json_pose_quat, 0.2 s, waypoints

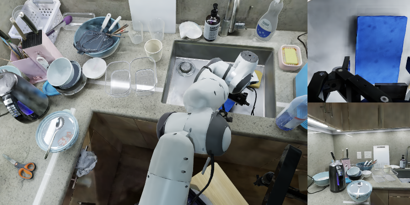R 348 -633 -128, -3 9 -100, 92 38 0, 88. Camera 50 -117 964, 42 -15 -89, -53 -84 -11
{"arm": {"position": [0.348, -0.633, -0.128], "rotation": [0.040, -0.555, -0.831, -0.028], "gripper": 0.088}}

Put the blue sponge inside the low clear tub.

{"arm": {"position": [0.349, -0.631, -0.136], "rotation": [0.047, -0.561, -0.826, -0.032]}}
